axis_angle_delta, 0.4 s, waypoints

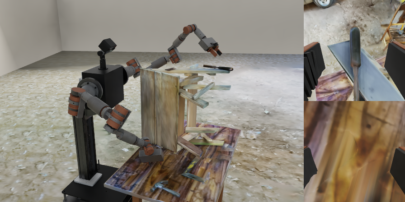R 438 -222 86, 6 52 -85, 96 20 19, 71. L 725 335 745, 72 -31 -62, -39 -92 0, 58. Camera 946 -1676 1093, -32 88 -34, 94 34 0

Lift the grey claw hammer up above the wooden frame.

right position: 5.2 -15.5 -1.1; rotation: 0.02 0.34 -0.94 31.2; gripper: 7.2
left position: 0.0 0.0 -0.3; rotation: 0.08 0.97 -0.21 0.4; gripper: 5.7
